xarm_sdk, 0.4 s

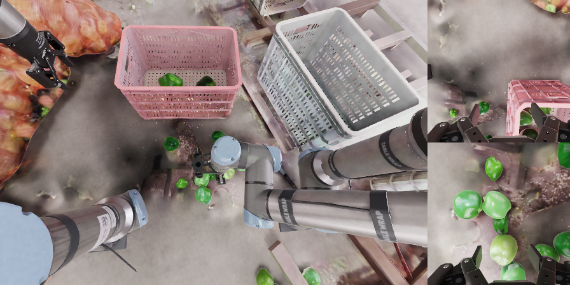R 189 -65 154, -1 0 -100, 100 7 -1, 75. L 470 400 422, 0 -7 -100, 100 0 0, 84. Camera 70 4 905, 31 -8 -95, -8 -99 6
right.set_servo_cartesian([188.6, -65.1, 154.2, -179.7, -0.1, 93.9])
right.set_gripper_position(729)
left.set_servo_cartesian([470.1, 400.2, 422.4, -180.0, 3.9, 90.1])
left.set_gripper_position(817)

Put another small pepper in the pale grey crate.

right.set_servo_cartesian([182.5, -57.6, 132.0, -179.7, -0.1, 93.8])
right.set_gripper_position(733)
left.set_servo_cartesian([470.0, 400.1, 422.3, -179.9, 3.9, 90.1])
left.set_gripper_position(816)
